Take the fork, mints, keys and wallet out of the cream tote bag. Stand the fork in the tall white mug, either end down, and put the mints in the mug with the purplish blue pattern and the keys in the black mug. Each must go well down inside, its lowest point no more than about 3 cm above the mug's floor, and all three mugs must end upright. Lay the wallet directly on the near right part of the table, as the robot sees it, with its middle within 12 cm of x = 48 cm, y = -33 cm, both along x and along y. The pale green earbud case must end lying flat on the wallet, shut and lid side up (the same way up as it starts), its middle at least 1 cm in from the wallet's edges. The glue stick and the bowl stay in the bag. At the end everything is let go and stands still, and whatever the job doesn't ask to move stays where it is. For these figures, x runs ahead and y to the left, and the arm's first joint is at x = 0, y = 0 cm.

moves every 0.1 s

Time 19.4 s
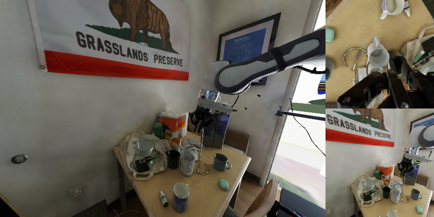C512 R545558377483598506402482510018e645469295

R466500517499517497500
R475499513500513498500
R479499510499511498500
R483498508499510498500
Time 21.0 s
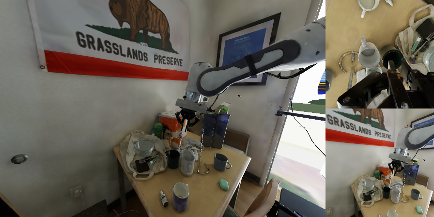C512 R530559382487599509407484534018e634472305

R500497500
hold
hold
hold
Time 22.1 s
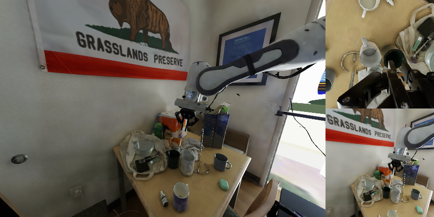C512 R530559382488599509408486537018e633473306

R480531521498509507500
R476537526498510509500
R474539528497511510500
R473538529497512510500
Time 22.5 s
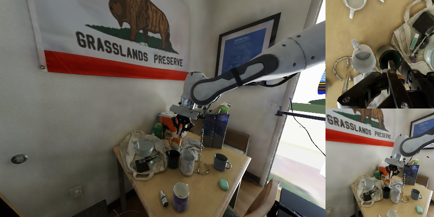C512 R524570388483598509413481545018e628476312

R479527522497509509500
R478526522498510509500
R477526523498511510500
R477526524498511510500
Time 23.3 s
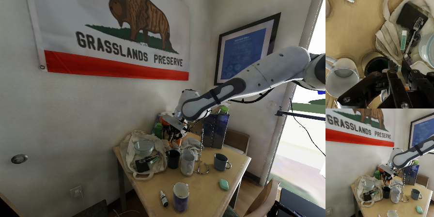C512 R512589400471595509427472562018e617486324

R474534530498513511500
R476531529498513510500
R476532530498512510500
R475532531498512510500
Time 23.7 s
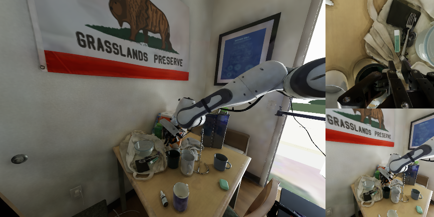C512 R506599406465593510436468570018e612493330

R476531531499512510500
R480525526499510508500
R483521524499509508500
R485517521499508507500
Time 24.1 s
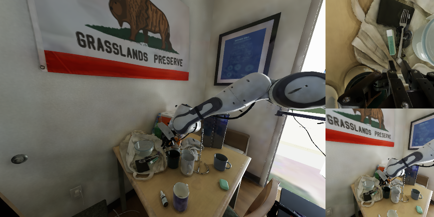C512 R500607411460591512444466576018e607501335

R486513520500508507500
R488511518500507506500
R489509515500506506500
R491507513500505505500
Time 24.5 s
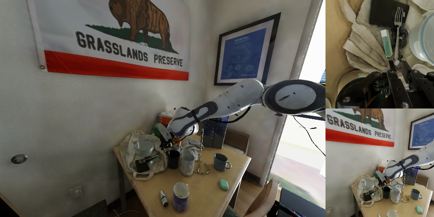C512 R498611415458590513449465579018e605506337

R492506512500505505500
R492505511500505505500
R492505511500505505500
R493505510500504504500
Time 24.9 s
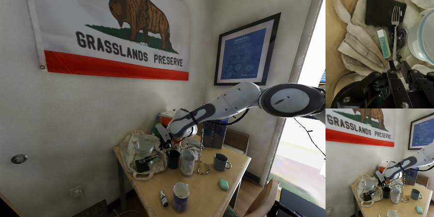C512 R496614416457589513452465580018e604508338

R494503508501504504500
R495501506501503503500
R496499505501503503500
R497498505501502503500
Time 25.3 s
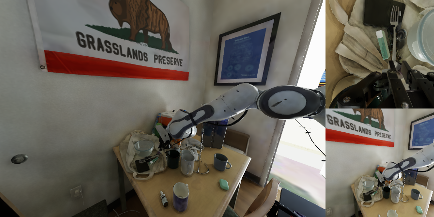C512 R495615417456589514453464581018e603510339

R498497505501502503500
R499498505501502503500
R500499504
R501500503
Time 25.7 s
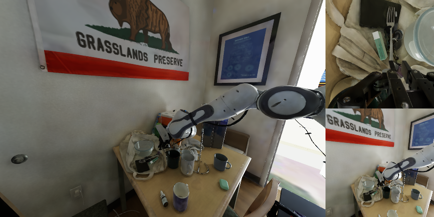C512 R494614418454588515456463582018e603510339

hold
hold
hold
hold
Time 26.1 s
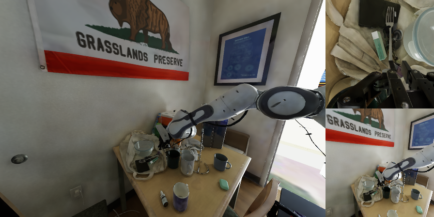C512 R494614418454587515456462581018e603510339

hold
hold
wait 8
R493512501
R485525504
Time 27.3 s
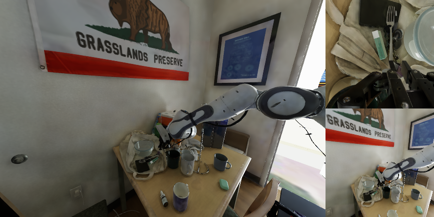C512 R494615418454588515455463581018e603511339

R482530505
R475537509
R472538512
R472535514
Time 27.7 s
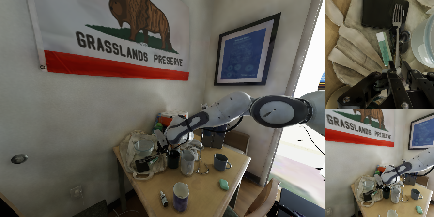C512 R491625418455588514454463581018e599518340

R476527514
R478522513
R481518512
R483516511
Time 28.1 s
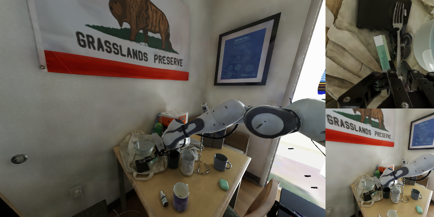C512 R486631420454588515454462580018e596527341

R485515509
R488512507
R489511507
R490510506
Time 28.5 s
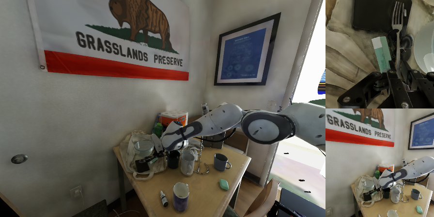C512 R484634421454587516454461580018e594532341

R491511506
R491512506
R492510505
R493508505
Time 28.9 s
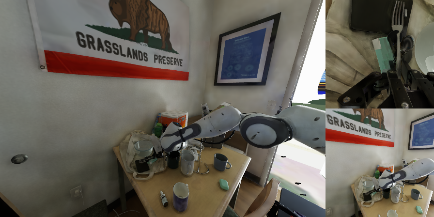C512 R482636422453587516454461580018e593535341

R495506504
R496505503
R497504503
R498503503
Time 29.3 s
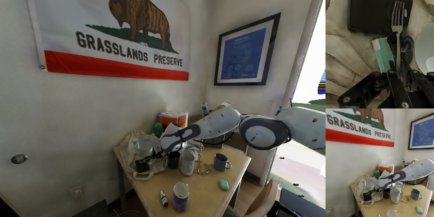C512 R482637422453587515455462580018e593537341

R498503503
R499502502
R499502502
hold
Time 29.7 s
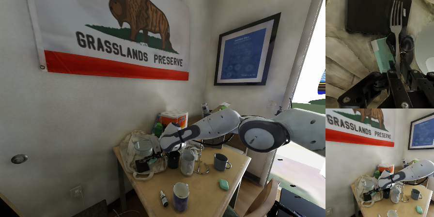C512 R481638422454587515456462581018e593539341

hold
hold
hold
hold
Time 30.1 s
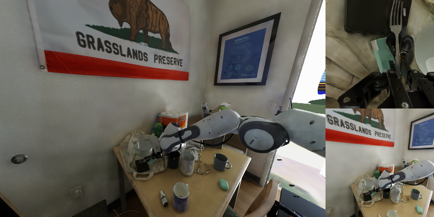C512 R481638423454587515455462581018e593539341

hold
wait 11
R501499499500500500482
R501499499500500500482
R501499499500500500485
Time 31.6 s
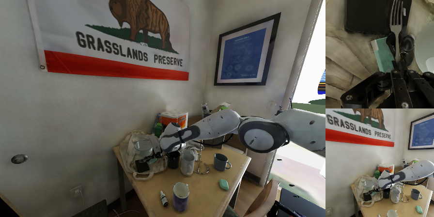C512 R481638423454587515455462581008e593539341

R501499499500500500492
R501499499500500500492
R501499499500500500492
hold
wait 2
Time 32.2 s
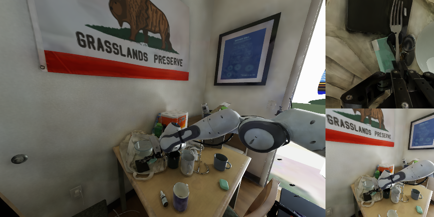C512 R481638422454588515455463581008e593539341

hold
hold
hold
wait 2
R502485500
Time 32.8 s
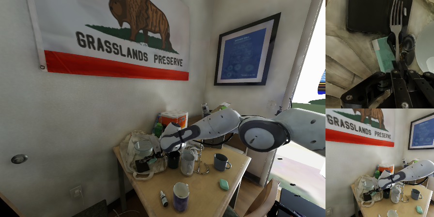C512 R481637422454588515455462581008e593538341

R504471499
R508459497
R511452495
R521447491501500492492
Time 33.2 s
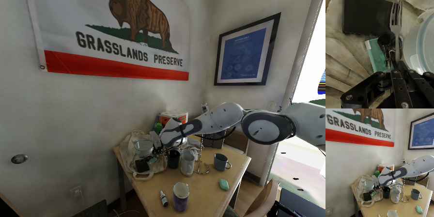C512 R482627423454587517456461580008e594530340

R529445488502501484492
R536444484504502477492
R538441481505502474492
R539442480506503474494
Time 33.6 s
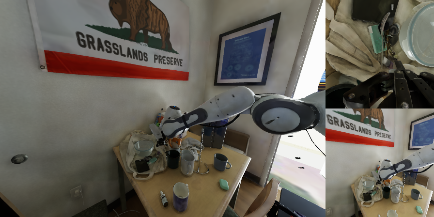C512 R491610421472593522449466579000e595515332

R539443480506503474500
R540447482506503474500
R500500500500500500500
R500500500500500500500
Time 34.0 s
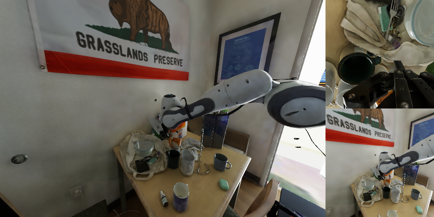C512 R499596418489595528446471579000e595506325

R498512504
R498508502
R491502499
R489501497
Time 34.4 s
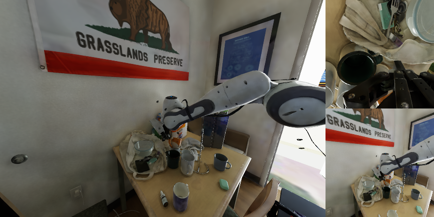C512 R502598420489596527447471580000e596506325

R489501497
R484515500496499504517
R480529503492500508517
R477542507489502511514
